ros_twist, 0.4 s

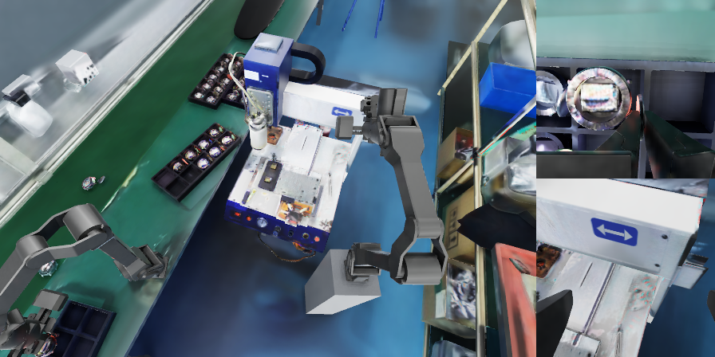R 354 -309 283, 76 0 -65, -1 -100 0, 86. L -184 518 91, 1 18 -98, 98 -19 -3, 1. Camera -184 -42 875, 51 1 -86, 2 -100 0

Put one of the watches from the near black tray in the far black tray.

right_twist: {linear: {x: 0.000, y: 0.000, z: 0.000}, angular: {x: 0.00, y: 0.00, z: 0.00}}
right_gripper: {position: 0.086}
left_twist: {linear: {x: 0.002, y: -0.012, z: -0.014}, angular: {x: -0.02, y: -0.05, z: 0.04}}
left_gripper: {position: 0.000}
